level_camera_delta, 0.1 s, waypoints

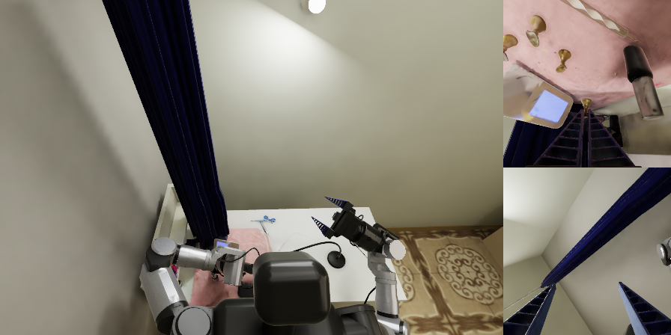R 238 747 490, -83 -38 40, -55 60 -58, 84. L -169 1125 462, -34 85 39, -73 3 -69, 8. Camera 1184, -1 73 68, 100 1 0

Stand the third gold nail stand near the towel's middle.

R500500500500500500501 L553495493502526497494
